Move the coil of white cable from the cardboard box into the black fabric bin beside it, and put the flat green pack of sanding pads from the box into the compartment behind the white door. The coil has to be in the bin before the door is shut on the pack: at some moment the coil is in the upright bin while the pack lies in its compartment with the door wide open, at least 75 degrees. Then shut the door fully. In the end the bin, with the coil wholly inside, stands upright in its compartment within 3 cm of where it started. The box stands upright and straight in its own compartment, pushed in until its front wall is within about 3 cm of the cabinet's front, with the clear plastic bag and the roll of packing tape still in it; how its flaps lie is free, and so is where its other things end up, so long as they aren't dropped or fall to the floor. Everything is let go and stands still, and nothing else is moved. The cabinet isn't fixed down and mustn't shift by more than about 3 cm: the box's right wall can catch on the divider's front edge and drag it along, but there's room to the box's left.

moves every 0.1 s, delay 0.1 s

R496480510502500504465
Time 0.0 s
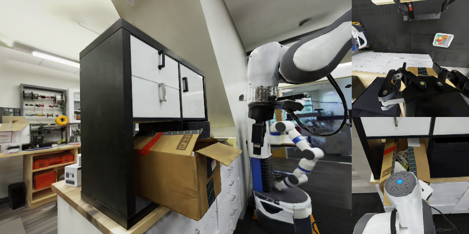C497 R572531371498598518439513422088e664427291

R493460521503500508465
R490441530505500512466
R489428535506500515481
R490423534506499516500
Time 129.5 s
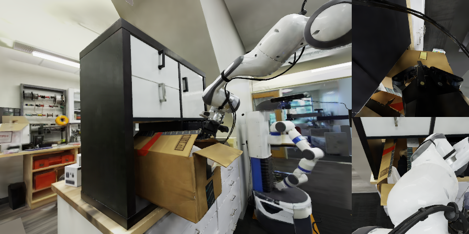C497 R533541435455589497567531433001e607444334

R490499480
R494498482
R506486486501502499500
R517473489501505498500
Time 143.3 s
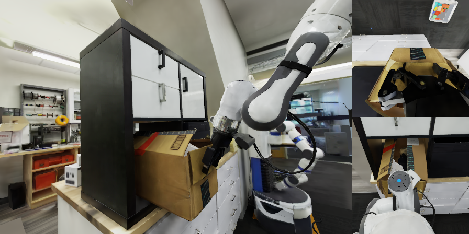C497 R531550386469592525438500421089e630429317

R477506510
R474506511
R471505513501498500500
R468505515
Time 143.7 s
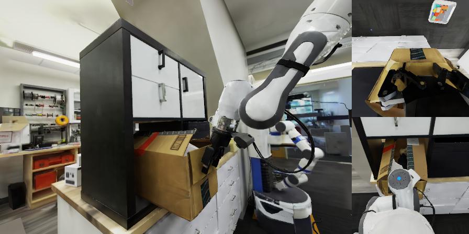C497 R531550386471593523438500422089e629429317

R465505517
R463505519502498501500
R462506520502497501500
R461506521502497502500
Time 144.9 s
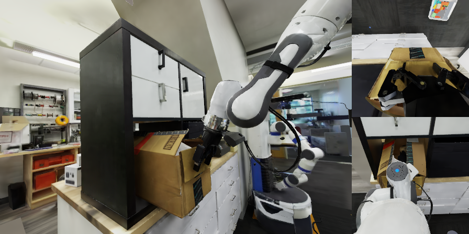C497 R523549389470592524438500422089e624431318

R507512495
R508523493500499501500
R508534493
R506542494500498501500
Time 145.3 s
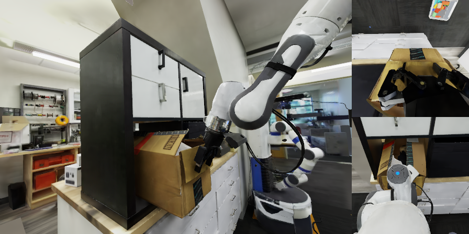C497 R525550389469592525438500422089e624431318

R502548496
R499552500501499500500
R497554502
R497554503501500500500
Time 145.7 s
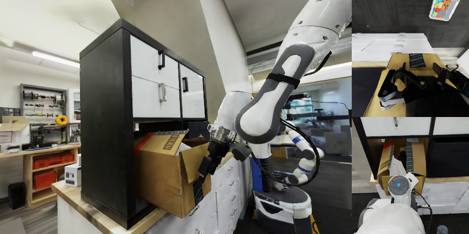C497 R527560387467591525439500421089e620433319

R494541505
R492527507
R489515509
R485507510
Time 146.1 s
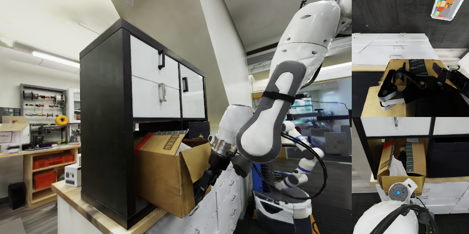C497 R527569387467590527439501421089e613436322

R483504510
R482504511
R482504511
R483506511
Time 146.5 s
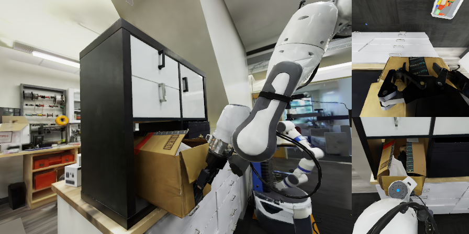C497 R524568388466590527439501421089e612437323

R483508511
R484509511
R483510512
R482511513
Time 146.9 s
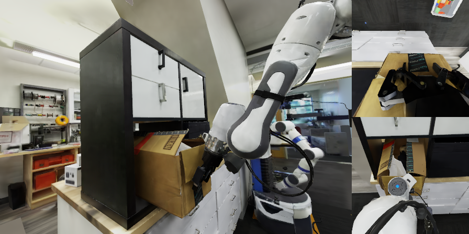C497 R521567390466590527439501421089e612438323

R480511514
R476510517
R472510519
R468509522
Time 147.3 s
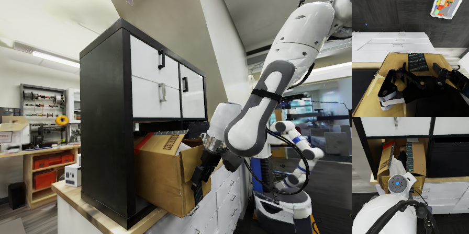C497 R520567390467591526439501421089e611438323

R465510523
R464510524
R463510525
R462510525500499502500
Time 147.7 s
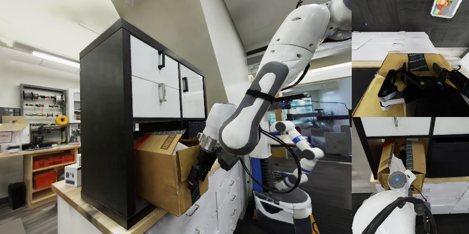C497 R517566393468591526439501421089e610439324

R500500500500500500500
hold
hold
hold
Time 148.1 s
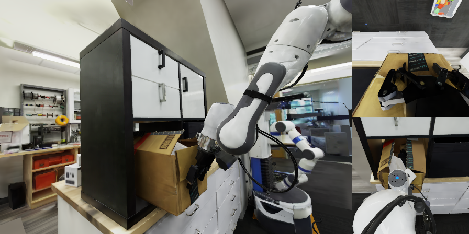C497 R516566393468591526439501421089e609439324

R497500502
R493500505
R489500507
R485500510499500501500
R483500512
R481500513
R479500515
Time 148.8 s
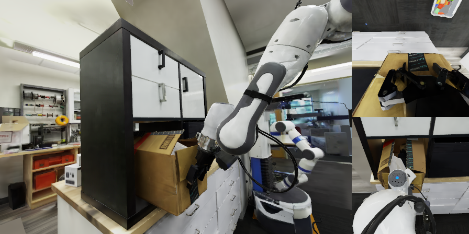C497 R516566393468591526439501421089e609439324

R477500516
R475500517
R473500519
R472500519
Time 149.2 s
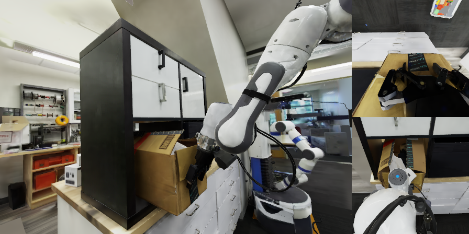C497 R516566394469592525438500421089e609440325

R471500520
R471500520
R470500520
R470501520501499503500
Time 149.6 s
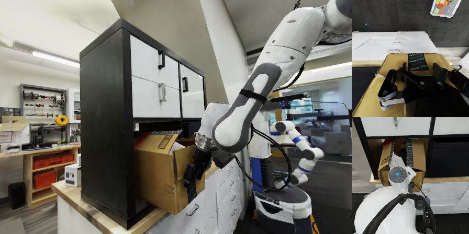C497 R514566395469592525438500421089e608440325

R471501520501499503500
R471501519501499503500
R471501519
R471503519
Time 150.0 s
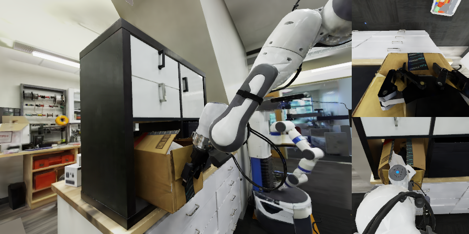C497 R512565397468592525438500421089e607441326

R471504520
R471504520
R471505520
R471506520
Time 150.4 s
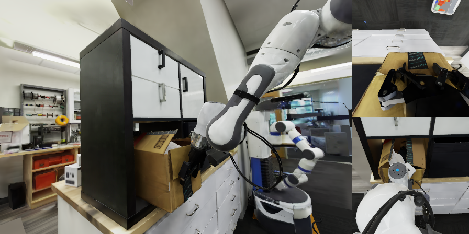C497 R510565398468591525438500421089e606442327

R471506520
R471505519
R471505519
R472505519
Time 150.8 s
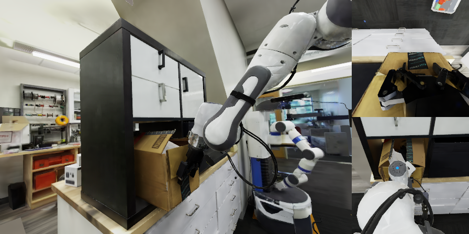C497 R508564399468591525438500421089e605443327

R471505519
R471505519
R471505519
R471505519
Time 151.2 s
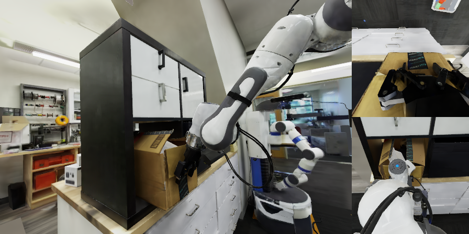C497 R506565401468591526438501421089e603445328

R471505519
R471505519501498502500
R471505519501498503500
R471505519500498503500
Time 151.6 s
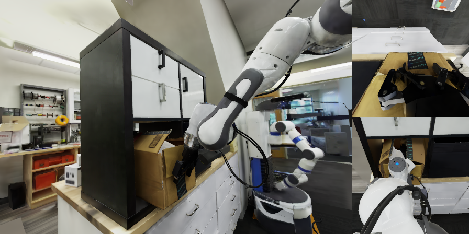C497 R503565403468591526438501421089e602446329

R472505519
R472505519
R472505519
R471505519
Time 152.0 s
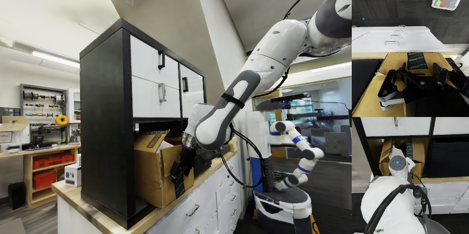C497 R501564404468591526438500421089e601447330

R471505518
R471505518
R471504518
R472504518
